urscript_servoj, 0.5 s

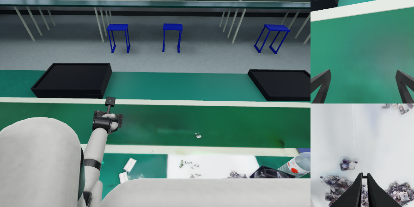R joints -7 74 -70 -125 -28 45 -29, 218 -227 49, 3 -1 -100, 100 5 3, 8. L joints 6 15 1 -96 0 40 1, 580 295 108, 71 16 -68, 1 -97 -23, 89. Torso joints 720. Base. Camera 63 59 741, 70 -1 -71, 0 -100 1
servoj([-0.1176, 1.2873, -1.2250, -2.1869, -0.4916, 0.7881, -0.5041]) # right
rq_move(233) # right
servoj([0.1084, 0.2579, 0.0176, -1.6804, -0.0054, 0.7058, 0.0089]) # left
rq_move(2) # left
set_torso([0.720])
set_base([0.000, 0.000, 0.0000])

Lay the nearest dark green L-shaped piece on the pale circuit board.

servoj([-0.0673, 1.3245, -1.2296, -2.1675, -0.4852, 0.7541, -0.4383]) # right
rq_move(247) # right
set_base([0.000, 0.000, -0.0007])
